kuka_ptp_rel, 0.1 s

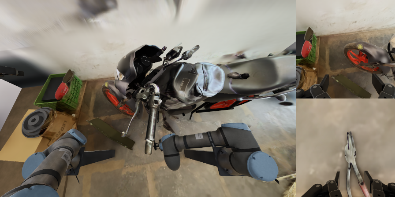R joints 7 -215 -67 11 88 -1, 102 -157 70, 4 -2 -100, 99 12 4, 53. L joints -44 -52 -110 -85 70 41, 374 588 1234, 50 2 -86, 2 -100 -1, 87. Camera 80 -19 1567, 44 2 -90, 0 -100 -2

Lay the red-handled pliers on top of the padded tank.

R: PTP_REL {A1 -0.03, A2 -0.17, A3 0.33, A4 -0.18, A5 0.07, A6 -0.08}
R: GRIP(52.2)
L: GRIP(87.6)
